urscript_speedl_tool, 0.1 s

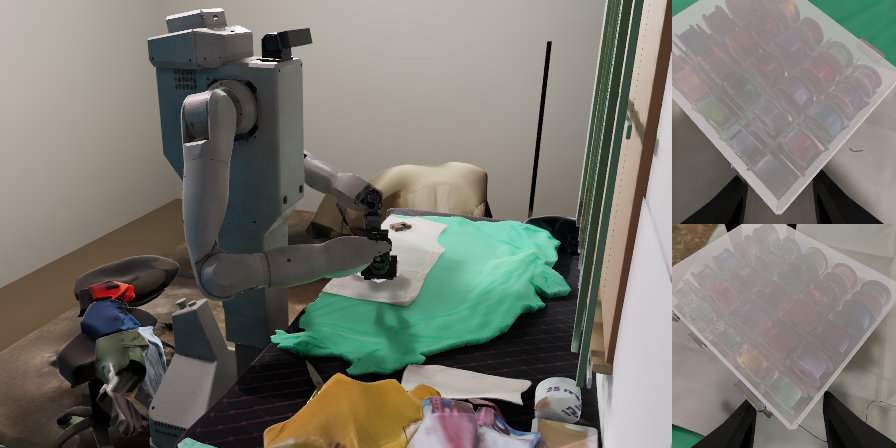R 129 800 1746, 5 67 74, 100 1 -7, 40. L 118 805 1885, -4 67 -74, -100 -1 4, 41. Camera 879, 0 34 94, 100 0 0

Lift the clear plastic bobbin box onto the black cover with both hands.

speedl(in_tool([-0.081, -0.065, -0.086, -0.22, 0.00, 0.17]), a=5) # right
rq_move(142) # right
speedl(in_tool([0.079, 0.024, 0.086, -0.13, 0.01, 0.20]), a=5) # left
rq_move(142) # left
